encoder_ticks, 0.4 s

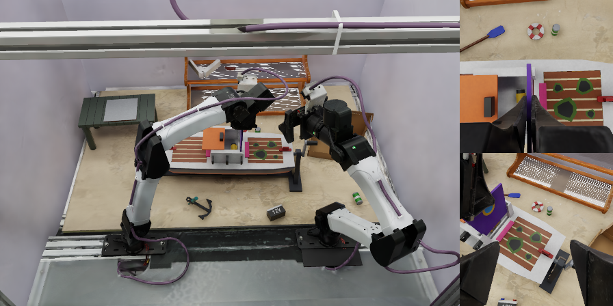R joints 24 36 57 -33 -5 0, 221 -190 327, 85 47 -24, 48 -88 -1, 87. L joints -62 110 117 -65 -43 -46, 292 -43 257, 78 -3 -63, -6 -100 -3, 5. Camera -638 29 1172, 66 -2 -75, -4 -100 0
2325,2463,2693,1668,1996,2044,87,1337,3303,3380,1309,1563,1529,5

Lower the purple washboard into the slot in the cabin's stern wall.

2325,2463,2693,1668,1996,2044,87,1335,3271,3328,1351,1554,1527,0
